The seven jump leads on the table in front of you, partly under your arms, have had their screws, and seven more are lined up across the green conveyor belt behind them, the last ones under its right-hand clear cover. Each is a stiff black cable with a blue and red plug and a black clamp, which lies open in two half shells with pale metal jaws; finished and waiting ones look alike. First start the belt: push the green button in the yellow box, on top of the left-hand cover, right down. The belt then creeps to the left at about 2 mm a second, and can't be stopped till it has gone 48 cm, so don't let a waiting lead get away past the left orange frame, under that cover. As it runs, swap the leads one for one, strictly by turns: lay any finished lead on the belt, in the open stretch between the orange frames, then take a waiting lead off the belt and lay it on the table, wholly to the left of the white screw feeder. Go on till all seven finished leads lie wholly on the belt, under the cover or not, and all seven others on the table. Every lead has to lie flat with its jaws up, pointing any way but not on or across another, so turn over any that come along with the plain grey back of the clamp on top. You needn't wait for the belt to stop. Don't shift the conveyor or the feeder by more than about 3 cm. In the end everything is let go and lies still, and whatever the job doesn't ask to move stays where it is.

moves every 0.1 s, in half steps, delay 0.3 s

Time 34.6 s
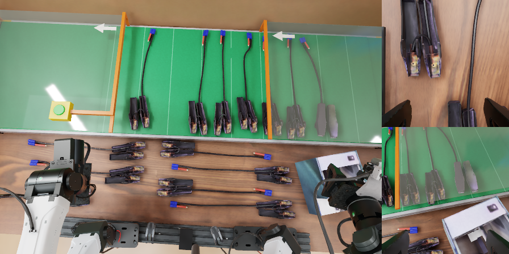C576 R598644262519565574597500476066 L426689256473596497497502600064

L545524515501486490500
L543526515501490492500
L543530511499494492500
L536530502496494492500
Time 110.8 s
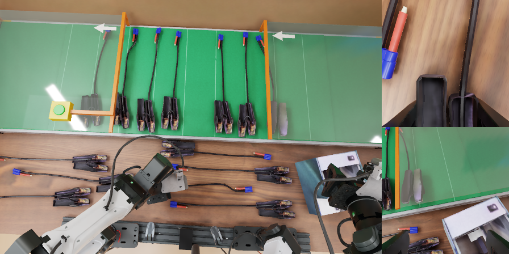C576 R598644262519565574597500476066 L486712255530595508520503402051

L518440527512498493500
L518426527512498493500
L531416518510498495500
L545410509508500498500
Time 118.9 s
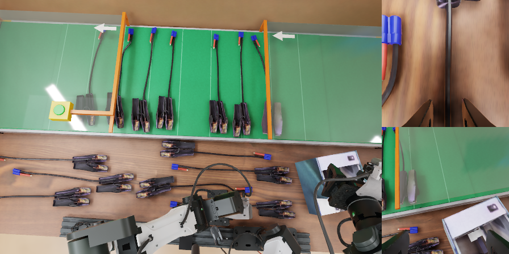C576 R598644262519565574597500476066 L539712238551586502501502400008

L516464505501500492495
L524446506503500488495
L524424506503500488495
L523404509503500488495
L519380519505496482495
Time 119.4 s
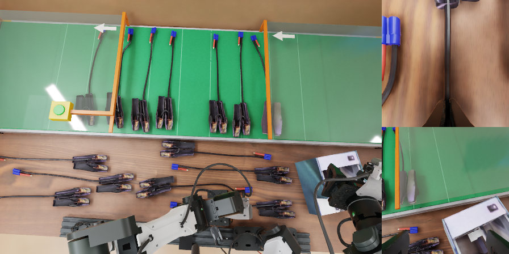C576 R598644262519565574597500476066 L539712238551586502501502400006

L520360531506492476495
L514342559506480470495
L519368555506482470495
L512370565506476470495
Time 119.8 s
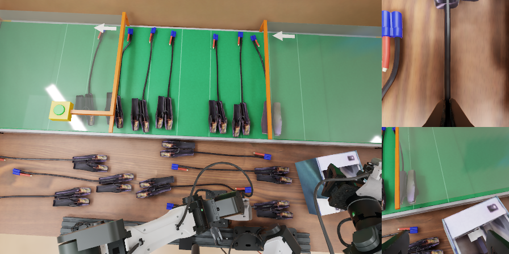C576 R598644262519565574597500476066 L536705237547588502502501400006

L497378576506470472495
L486370599506460470495
L490374603510458469495
L490390597510460473495
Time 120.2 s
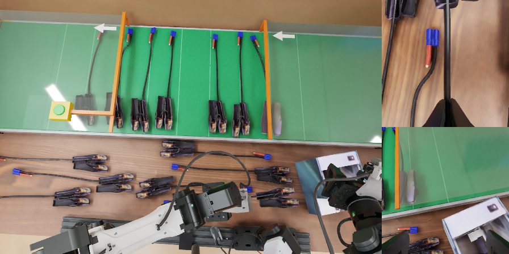C576 R598644262519565574597500476066 L533693246552585508514501401006

L491406583509466477495
L487414585509466479495
L486414589511464477495
L487416585511466479495
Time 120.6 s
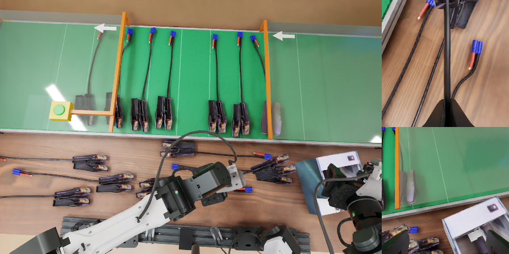C576 R598644262519565574597500476066 L529685261554582521534502406006

L487414587513466479495
L488410593513464479495
L488416589513466481495
L486424591513464483495
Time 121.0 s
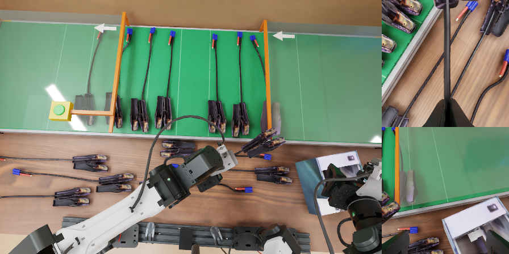C576 R598644262519565574597500476066 L525682272551580531549502413006

L482436591511464487495
L482444589509464489495
L480444591507464490495
L478444596507462490495
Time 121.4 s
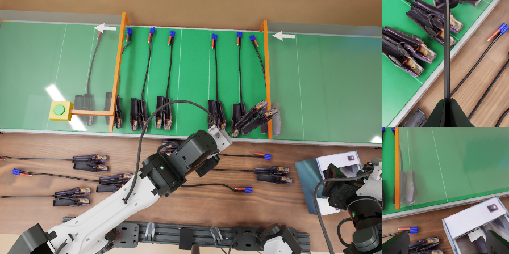C576 R598644262519565574597500476066 L521676285548577542564502423006

L480444589509464489495
L478448592509462491495
L476452594508462494495
L478452590508464494495
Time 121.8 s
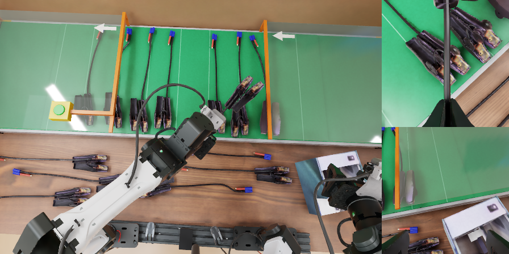C576 R598644262519565574597500476066 L517676298539577550577502436006

L474454592508462494495
L474454594506460494495
L475456588506462494495
L474462590506462494495
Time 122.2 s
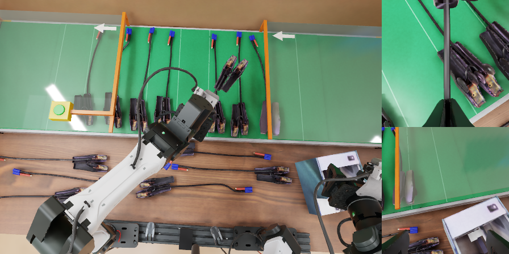C576 R598644262519565574597500476066 L513676310529579554586503450006

L472468592506462494495
L473468588506464494495
L471480586504464496495
L475488584502464494495
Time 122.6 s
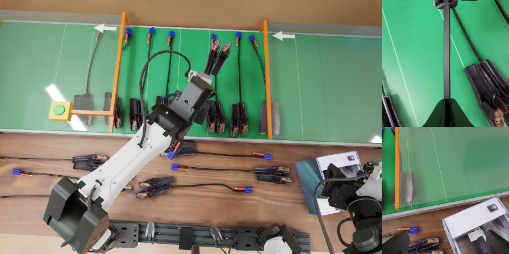C576 R598644262519565574597500476066 L509678322517581556594504466006

L477492584502464494495
L475506578500466494495
L479514573502470494495
L480518567502472494495
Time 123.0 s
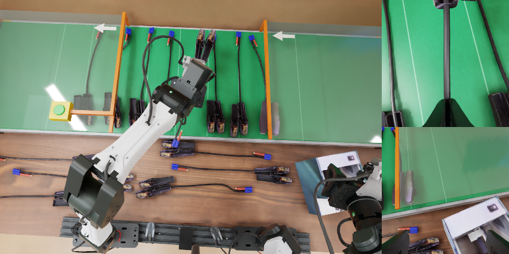C576 R598644262519565574597500476066 L505684333506585553598504481006

L485500551504478496495
L490496539506484496495
L494492534510488493495
L496492534512490493495
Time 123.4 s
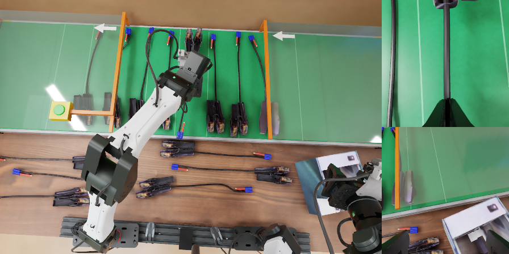C576 R598644262519565574597500476066 L501694341499588547600504494006

L496494532510490495495
L494496526508492498495
L496494524510494497495
L496488524510494495495
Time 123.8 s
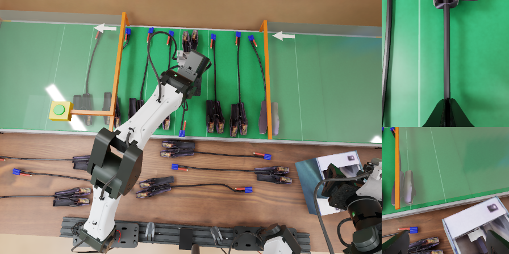C576 R598644262519565574597500476066 L501698342498588547600504497006

L493492518508494498495
L491496515506496498495
L491500513506496498495
L491500513506496498495
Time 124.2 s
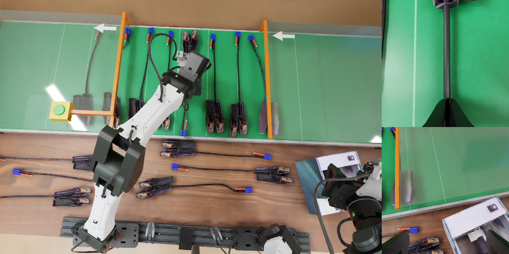C576 R598644262519565574597500476066 L502700344499588548600503498006

L491498511504496500495
L491494509
L491494509
L491494509
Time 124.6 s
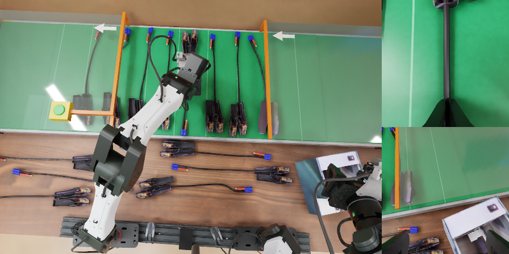C576 R598644262519565574597500476066 L502702345499587549600502498006

L491494509
L493492508
L493494508
L492494506
L494494506
L498494504
L502492502
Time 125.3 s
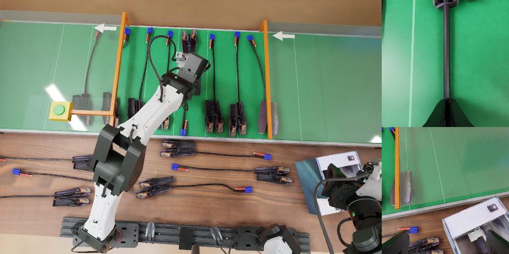C576 R598644262519565574597500476066 L501702345498587550600503499006

L504492502
L504492502
L504492502
L504494502
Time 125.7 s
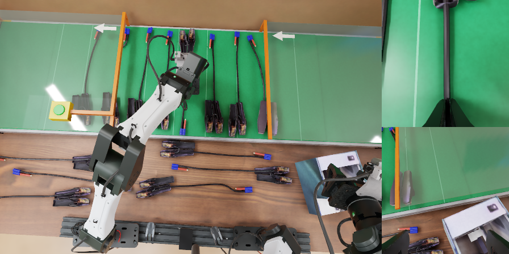C576 R598644262519565574597500476066 L500702345498587550600503500006

L504494502
L504494502
L504494502
L504494502
L502494502
L502494502
L502494502
L502494502
L500494502
L500494502
L504488506504500498521
L506482508504500498521
L507464512508500496515
L507450514508500496500
L504428506508500496500
L502404502508500496500
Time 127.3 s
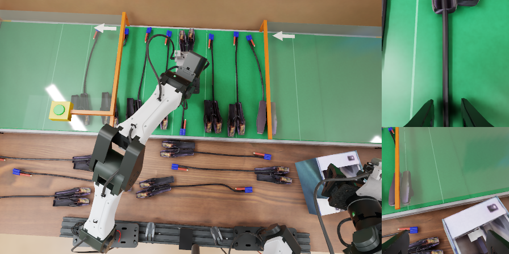C576 R598644262519565574597500476066 L501700347498586551600502500025

L511394481502500496539
L524378466500498494539
L541386451496496492518
L556404440490496495500
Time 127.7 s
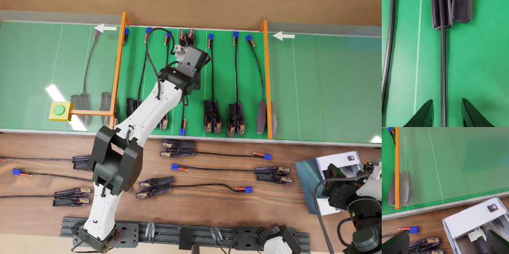C576 R598644262519565574597500476066 L500693347497587550600503501046

L549432447490496495500
L551484453490494495500
L547544445480492499500
L550574435474492502500
